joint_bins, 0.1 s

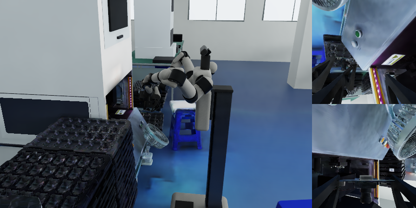R joints 40 137 37 -144 -93 15 5, 374 -65 52, 39 76 -52, -89 46 0, 69. L joints 38 138 82 -138 -70 -41 8, 380 46 138, 29 -41 -86, 93 35 14, 55. Camera 66 1790 782, 13 -93 -34, -99 -13 0

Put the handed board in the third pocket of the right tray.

125 124 120 128 123 128 128 147 129 129 126 131 126 129 130 158
